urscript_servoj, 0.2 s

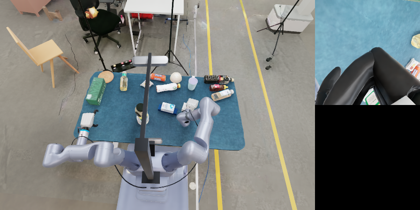R joints 72 -73 7 -108 22 80 -41, 440 -276 115, 11 31 -94, 93 -36 -1, 61, tips -22 88 126, -37 139 142, -32 79 89, -45 82 71, -59 81 57. L joints -3 -66 -5 -92 90 82 6, 321 416 173, 45 -28 -85, 88 -5 48, 92, tips -1 76 137, 13 156 144, 18 81 91, 33 83 75, 50 82 65. Camera -190 -37 1274, 50 0 -87, 0 -100 0
servoj([1.2548, -1.2675, 0.1261, -1.8797, 0.3770, 1.3896, -0.7140]) # right
rq_move(100) # right
set_thumb([-0.022, 0.088, 0.126]) # right
set_index([-0.037, 0.139, 0.142]) # right
set_middle([-0.032, 0.079, 0.089]) # right
set_ring([-0.045, 0.082, 0.071]) # right
set_little([-0.059, 0.081, 0.057]) # right
servoj([-0.0533, -1.1496, -0.0959, -1.5972, 1.5626, 1.4257, 0.1092]) # left
rq_move(20) # left
set_thumb([-0.001, 0.076, 0.137]) # left
set_index([0.013, 0.156, 0.144]) # left
set_middle([0.018, 0.081, 0.091]) # left
set_ring([0.033, 0.083, 0.075]) # left
set_little([0.050, 0.082, 0.065]) # left

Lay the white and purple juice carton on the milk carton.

servoj([1.3706, -1.2511, 0.2050, -1.8895, 0.5056, 1.4162, -0.7763]) # right
rq_move(211) # right
rq_move(7) # left
